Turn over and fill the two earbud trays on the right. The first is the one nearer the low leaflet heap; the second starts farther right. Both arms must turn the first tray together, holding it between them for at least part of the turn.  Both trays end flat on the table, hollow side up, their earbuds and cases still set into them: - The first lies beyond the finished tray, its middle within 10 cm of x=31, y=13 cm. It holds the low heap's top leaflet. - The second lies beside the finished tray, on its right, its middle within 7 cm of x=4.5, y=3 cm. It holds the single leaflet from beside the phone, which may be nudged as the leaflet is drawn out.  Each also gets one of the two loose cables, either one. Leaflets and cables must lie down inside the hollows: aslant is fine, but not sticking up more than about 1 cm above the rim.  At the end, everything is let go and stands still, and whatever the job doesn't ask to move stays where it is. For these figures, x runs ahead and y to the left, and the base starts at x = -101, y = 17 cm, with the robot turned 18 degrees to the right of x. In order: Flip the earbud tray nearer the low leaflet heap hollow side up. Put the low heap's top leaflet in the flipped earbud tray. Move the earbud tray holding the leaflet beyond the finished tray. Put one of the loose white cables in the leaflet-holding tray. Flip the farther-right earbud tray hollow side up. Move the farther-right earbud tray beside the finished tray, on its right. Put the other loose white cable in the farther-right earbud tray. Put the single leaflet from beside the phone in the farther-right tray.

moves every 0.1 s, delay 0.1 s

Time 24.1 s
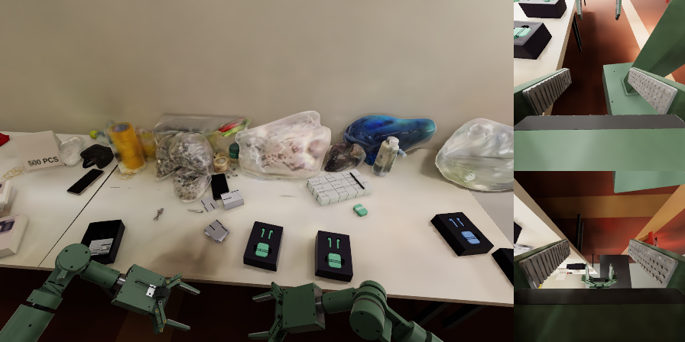C541 R496693312424565508489500401086e610641248 L457693317576564492490500401087e384641249 E500541

B520496495
B519496495
B519496495
B519496495
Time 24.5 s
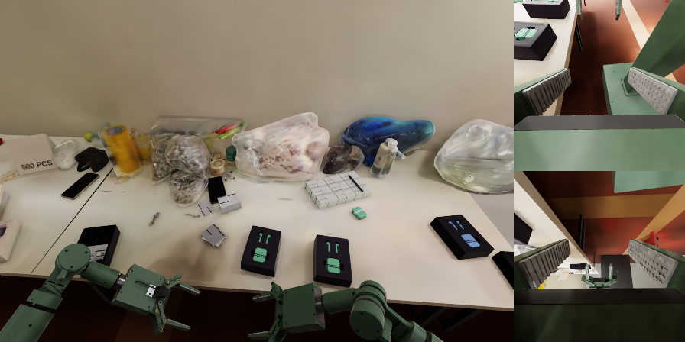C541 R496693314424565508490500401086e611641250 L458693318576564492490500400087e385641250 E500541

B519496496
B519496495
B519496495
B519496495
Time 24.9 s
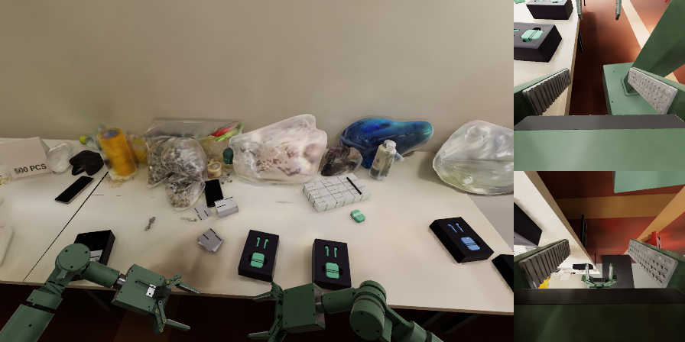C540 R499692317424565508489500401086e613639252 L460692321576564492490500401087e387639254 E500541

B520495495
B520495495
B520495495
B520496495
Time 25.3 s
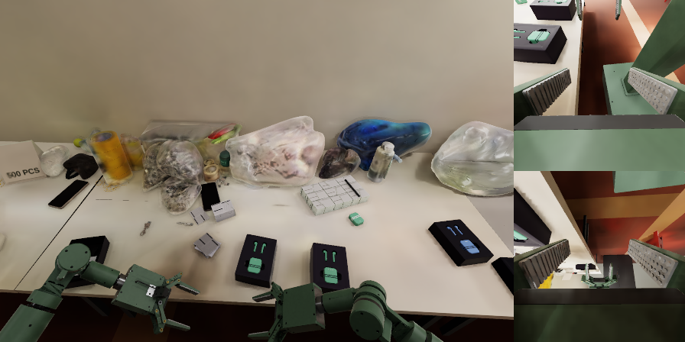C541 R498693317424565508489500401086e612641252 L460693321576564492490500401087e386641254 E500541

B519496496
B519496495
B519496495
B519496495
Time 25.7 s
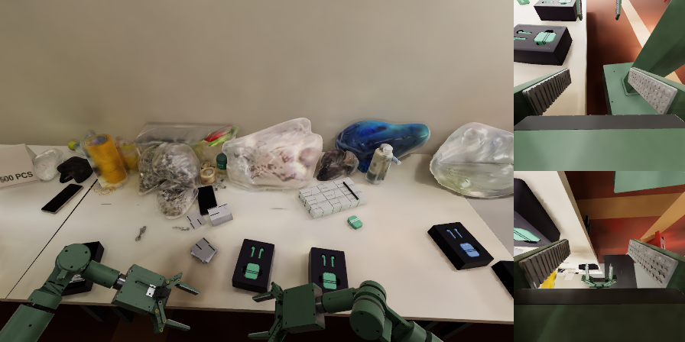C541 R495694312424565508489500401086e609641247 L457694316576564492489500401087e383641249 E500541

B519496495
B519496495
B520496495
B520496495
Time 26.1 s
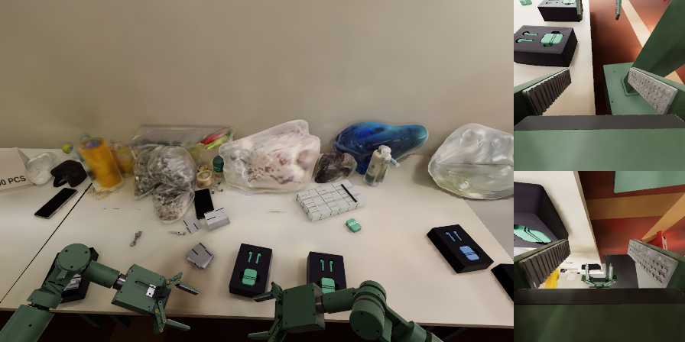C542 R495697311424565509488500401086e608644245 L456697315576564491489500401087e382644249 E500541

B520496495
B520496496
B519496496
B519496495
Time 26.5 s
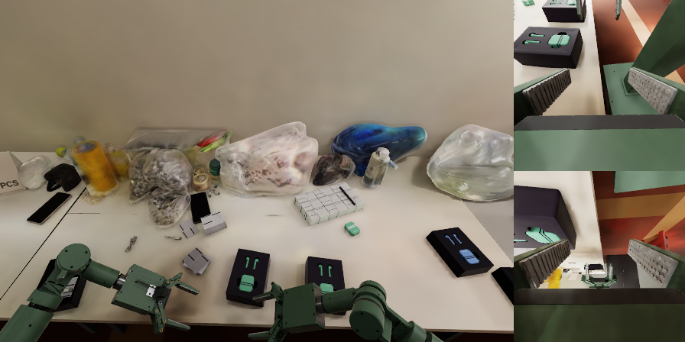C541 R494688311424565509489500401086e608636246 L455688316576564492489500401087e381636249 E500541

B519495495
B519495495
B519495495
B520496495
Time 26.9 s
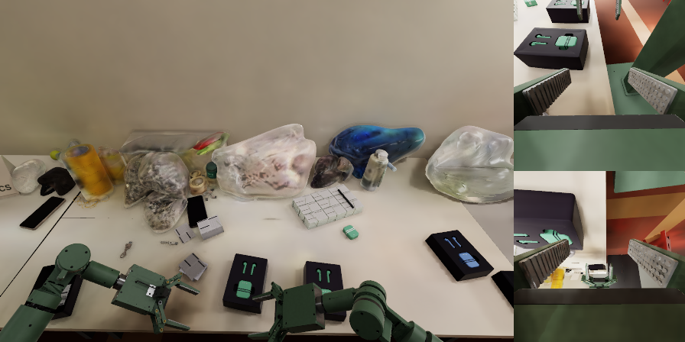C541 R497693313424565508489500401086e611641249 L458693318576564492490500401087e385641250 E500541

B520496495
B520496495
B519496495
B519496495
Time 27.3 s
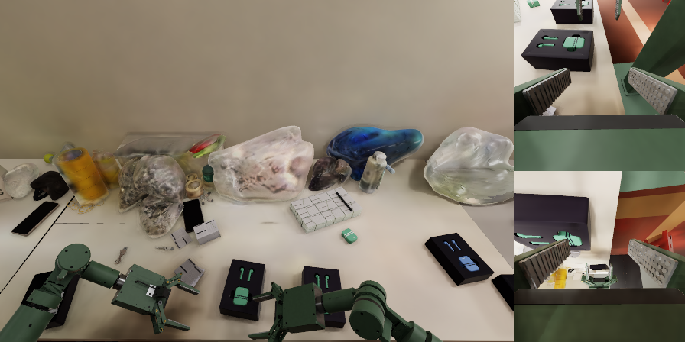C542 R495695312424565509488500401086e608643246 L456695317576564491489500401087e382643250 E500541

B519496495
B519496495
B519496495
B520496496
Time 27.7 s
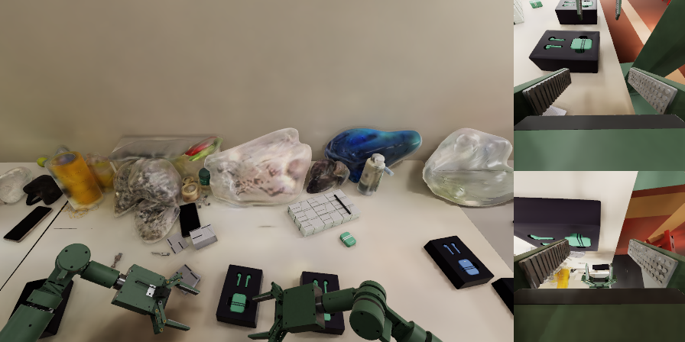C541 R498695315424565509488500401086e612643249 L460695320576564491489500401087e386643253 E500541

B520496495
B520496495
B519496495
B519496495
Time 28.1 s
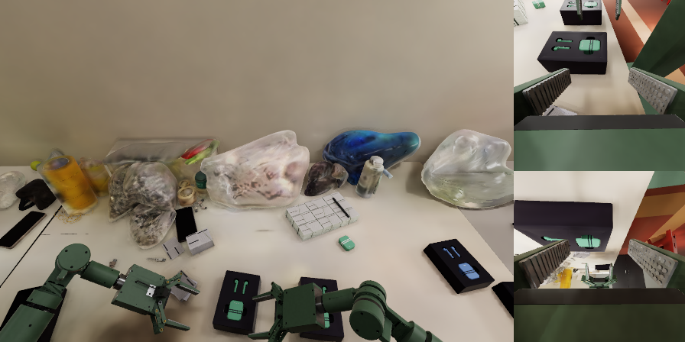C541 R495695313424565508489500401086e609643248 L456695317576564492490500401087e383643250 E500541

B519496495
B519496495
B520496495
B520496495
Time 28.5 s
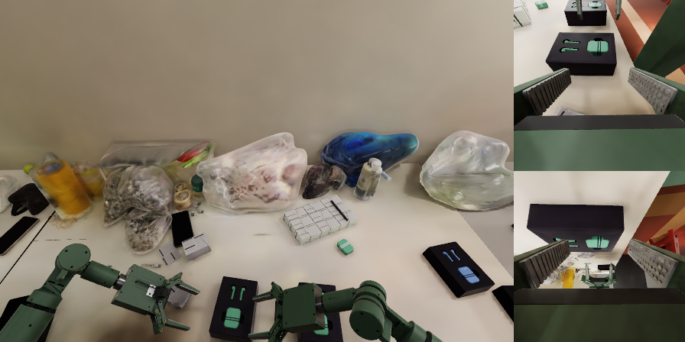C541 R495694314424565508489500401086e609642249 L456694318576564492490500401087e383641251 E500541

B520496495
B519496496
B519496496
B519496495
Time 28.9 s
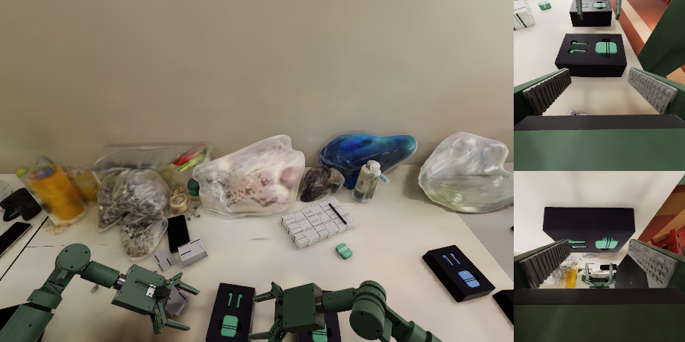C542 R495695313424565508489500401086e609643248 L457695318576564492489500401087e383642251 E500541

B519496495
B520496495
B520496495
B515497496
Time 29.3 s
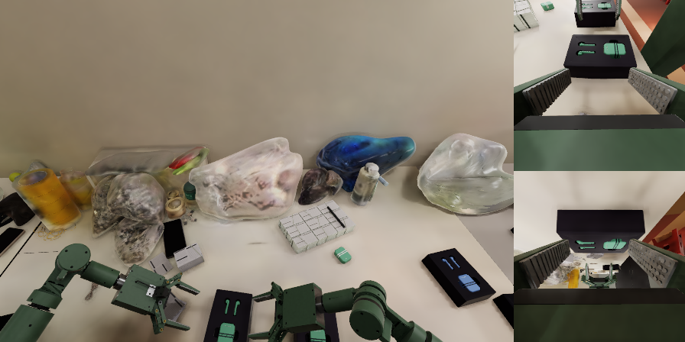C541 R496694311424565508489500401086e610642246 L457694316576564492489500401087e384641249 E500541

B510498498
B505498499
hold
hold
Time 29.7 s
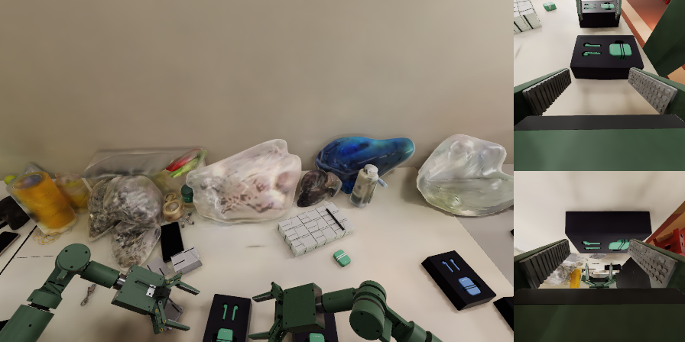C541 R491694313424565508489500401086e605642248 L453694317576564492489500401087e379641250 E501542

hold
E560585
E560585
E523541
